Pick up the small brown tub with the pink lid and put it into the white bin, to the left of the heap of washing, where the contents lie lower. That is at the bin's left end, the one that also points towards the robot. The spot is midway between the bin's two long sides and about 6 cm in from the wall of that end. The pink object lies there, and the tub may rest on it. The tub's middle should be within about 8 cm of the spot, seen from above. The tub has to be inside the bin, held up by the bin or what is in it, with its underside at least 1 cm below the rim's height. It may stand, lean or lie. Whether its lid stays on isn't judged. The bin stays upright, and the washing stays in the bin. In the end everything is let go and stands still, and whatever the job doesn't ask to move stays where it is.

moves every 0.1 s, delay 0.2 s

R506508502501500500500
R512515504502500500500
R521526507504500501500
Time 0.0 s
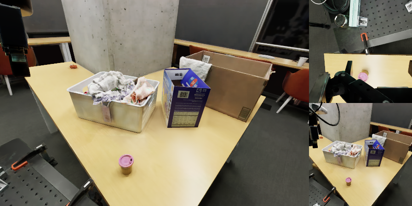C532 R439535309504596472432523569088e374444229

R528534508505501501500
R529534507505500501500
R531535507505500501500
R532535508505499501500
R533536508505499500500
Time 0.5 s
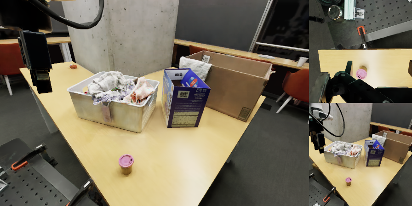C532 R446545312503597478433518572088e379443234

R534537509505499500500
R534539509505499500500
R534539509505499500500
R534539508505499501500
R534539508506499501500
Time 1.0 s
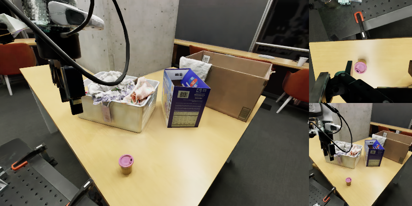C532 R457559316502599485433512574088e387442242

R534539509506499501500
R533539511506499501500
R532539513506500502500
R532538514507500502500
R533539515507500502500
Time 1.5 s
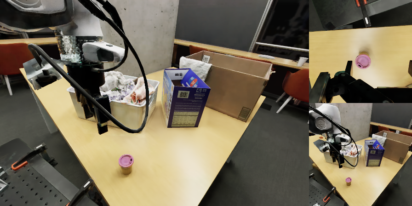C532 R468574319502600492433508574088e398443252

R532537514506500502500
R529534512505500502500
R525529511504500502500
R521524510503499501500
R518519509
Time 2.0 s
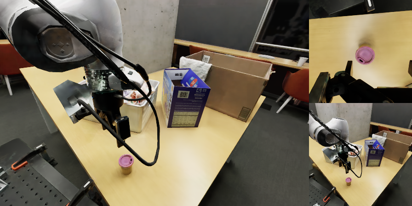C532 R478588322500600498434501575088e409447262

R515515508
R513512506
R512510505
R511509505
R511509505
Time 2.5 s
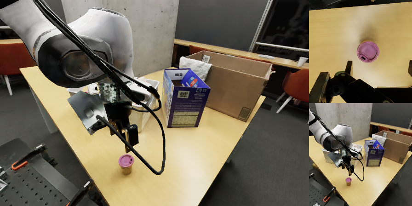C532 R481593324500600499433501575088e414450267

R511509505
R509508504
R508505503
R506503503
R505501503
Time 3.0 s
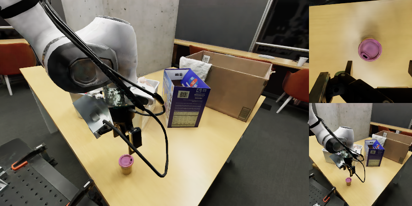C532 R483595324500600498433501575088e416452269

R505501503
R504501502
R504501502
R503501501
hold
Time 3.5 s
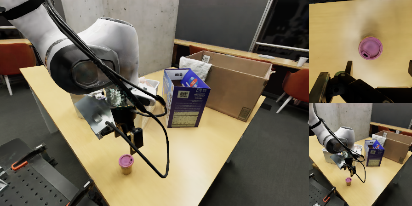C532 R484595325500600500433500574088e417452269

hold
hold
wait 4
R499511496
R499523492
R499534490
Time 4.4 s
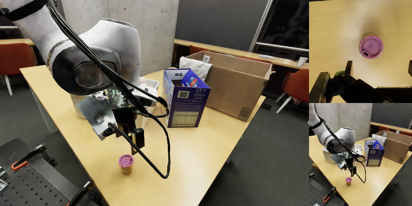C532 R485596325500600500433500574088e418453270

R498537490
R497535492
R497526495
R497520497
R498515499
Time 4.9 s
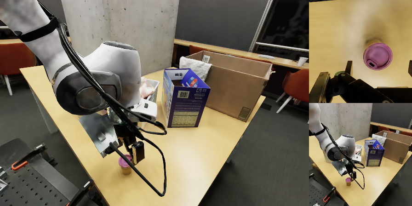C532 R485608322500600500433500575088e423457274

R499512499
R499511499
R500510500
R500510500
R500510500
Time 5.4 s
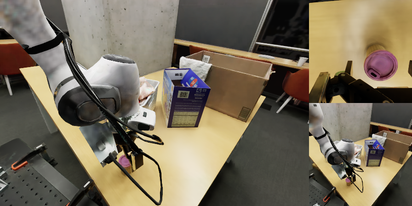C532 R485613322500600500433500575088e426460276

R500508501
R501506501
R501503501
hold
hold
